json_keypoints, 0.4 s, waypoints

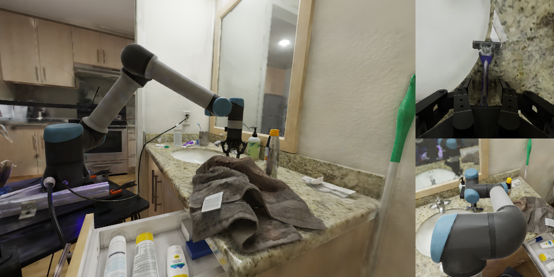R 429 577 23, 0 0 -100, 81 58 0, 38. Camera 831 -197 234, -59 80 -13, 80 60 5
{"arm": {"points": [428.9, 576.1, 143.0, 405.1, 559.8, 23.0, 452.6, 593.6, 23.1]}}

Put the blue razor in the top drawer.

{"arm": {"points": [429.2, 576.2, 139.0, 420.7, 570.8, 19.0, 437.0, 582.6, 19.0]}}
